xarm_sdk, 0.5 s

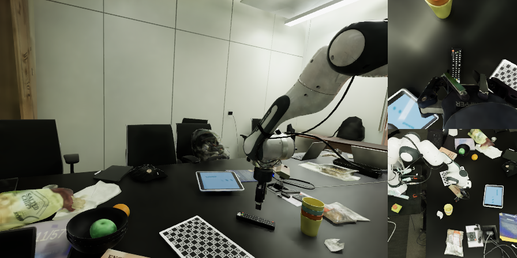R 601 -87 95, -1 0 -100, -61 79 1, 72. Camera 41 524 511, 89 -43 -13, -43 -90 6
arm.set_servo_cartesian([601.5, -86.9, 95.2, 179.4, -0.4, -142.4])
arm.set_gripper_position(695)

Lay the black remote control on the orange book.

arm.set_servo_cartesian([616.3, -86.4, 73.5, 179.7, -0.1, -141.3])
arm.set_gripper_position(696)
